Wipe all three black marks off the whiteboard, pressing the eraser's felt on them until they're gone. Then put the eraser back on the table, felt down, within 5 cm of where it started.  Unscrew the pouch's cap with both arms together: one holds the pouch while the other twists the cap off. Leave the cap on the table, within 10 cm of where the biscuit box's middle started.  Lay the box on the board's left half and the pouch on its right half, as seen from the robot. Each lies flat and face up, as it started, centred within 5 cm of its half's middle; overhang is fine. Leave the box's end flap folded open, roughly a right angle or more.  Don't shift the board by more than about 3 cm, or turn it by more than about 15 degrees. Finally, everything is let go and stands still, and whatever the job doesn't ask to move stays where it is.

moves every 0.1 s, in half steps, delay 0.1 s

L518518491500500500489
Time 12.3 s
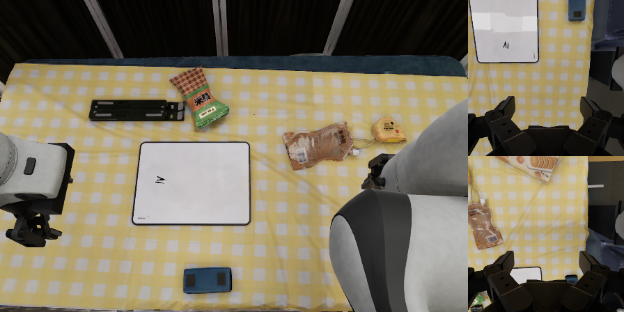C568 R552641283501600501494501400085e546556164 L422642286501600498499498400085e421556169

L537538482500498500489
L571572467502498501491
L590592459
L600602453502496501500
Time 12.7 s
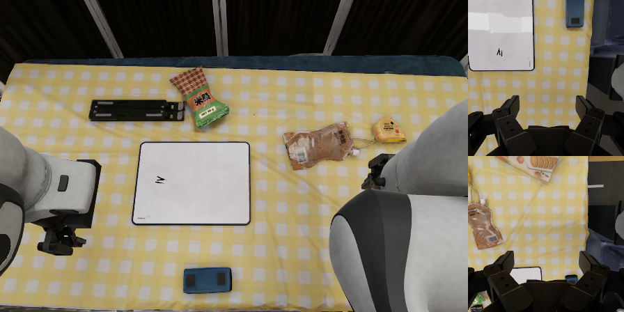C568 R552641283501600501494501400085e546556164 L434654280501600498499498400074e420556169

L601602455
L600602457503496499500
L603604456503496499500
L598602456
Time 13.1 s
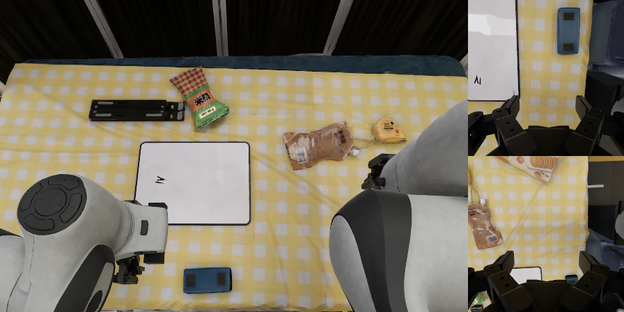C568 R552641283501600501494501400085e546556164 L455675270501600499502499400074e421554176

L598600458502496501500
L591596463
L583594466
L560572476
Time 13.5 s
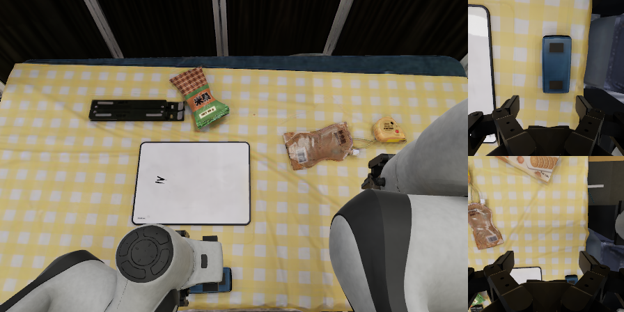C568 R552641283501600501494501400085e546556164 L473695262500600500504500400074e428549196

L544558483500498500500
L517526497
L506508501
hold
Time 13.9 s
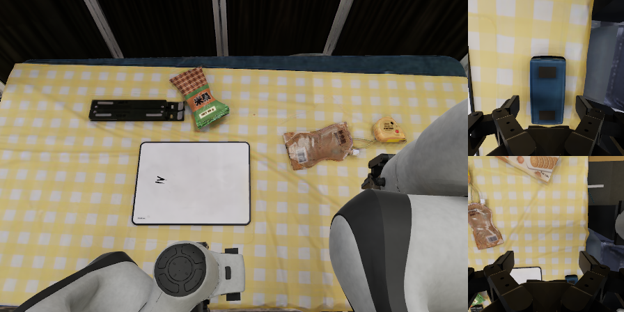C568 R552641283501600501494501400085e546556164 L478703260500600500505500400074e435549210

hold
hold
hold
L500520496
L500540496
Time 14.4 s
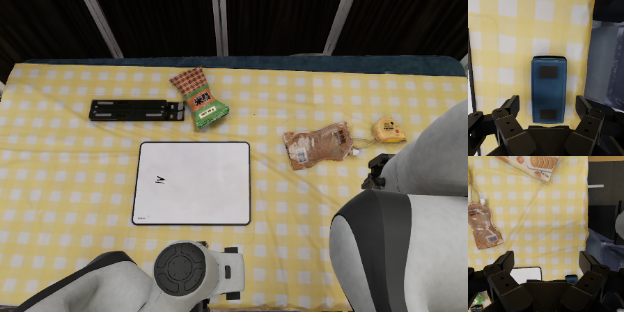C568 R552641283501600501494501400085e546556164 L478703259500600500504500400074e435550213

L501548498
L503540504
L502518505
L504506502
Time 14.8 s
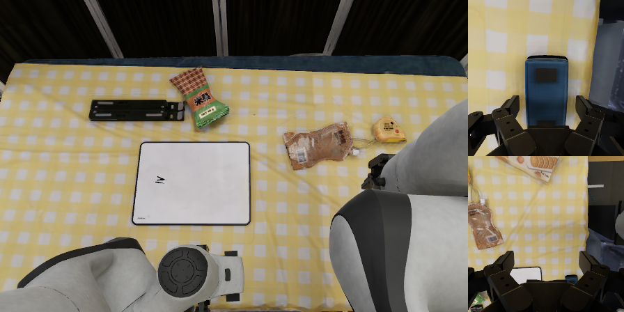C568 R552641283501600501494501400085e546556164 L478711259500600500504500400074e437552224

hold
hold
hold
hold
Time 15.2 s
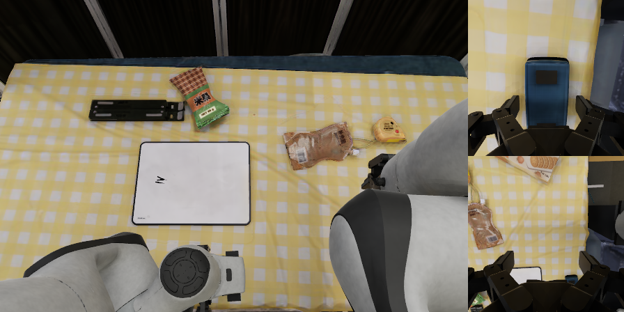C568 R552641283501600501494501400085e546556164 L478711259500600500505500400074e437552225

L499500502500500500460
L499498502500500500460
L499498502500500500460
L500498500500500500460
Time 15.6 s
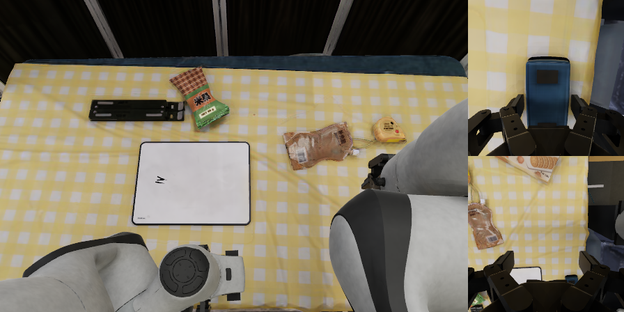C568 R552641283501600501494501400085e546556164 L478711259500600500505500400057e437552224

L497480505500500500460
L497460512500500500460
L486446544502502501460
L481448568500502500460
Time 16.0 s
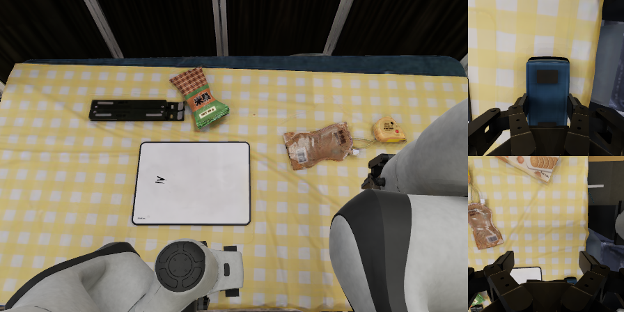C568 R552641283501600501494501400085e546556164 L477704263500600501504501400047e436551218

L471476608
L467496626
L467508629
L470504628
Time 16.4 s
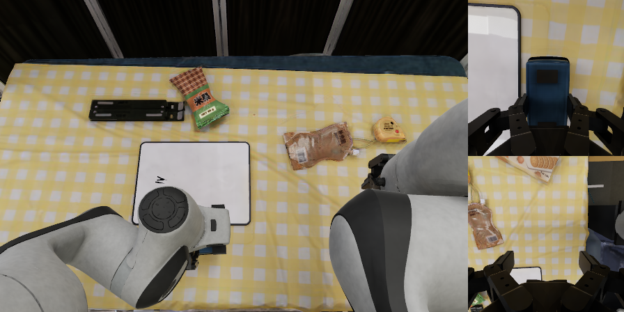C568 R552641283501600501494501400085e546556164 L470701286501600500504500400047e432551223

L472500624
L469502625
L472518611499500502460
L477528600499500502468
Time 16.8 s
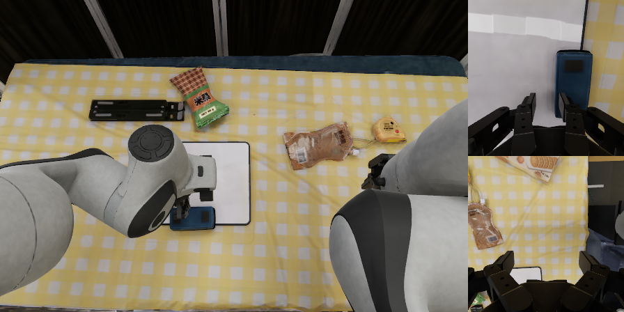C568 R552641283501600501494501400085e546556164 L464701308500600500504500400028e429556238

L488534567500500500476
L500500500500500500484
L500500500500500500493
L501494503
